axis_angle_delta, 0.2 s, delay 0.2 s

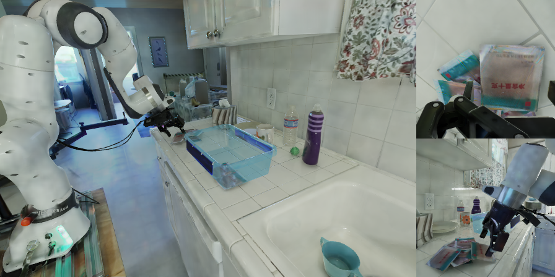R 540 278 47, 42 -2 -91, -60 75 -29, 88. Camera 156 -695 438, 47 79 -38, 84 -53 -7

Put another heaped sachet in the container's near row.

position: 0.4 0.2 -1.6; rotation: 0.97 0.24 -0.03 0.6; gripper: 8.8
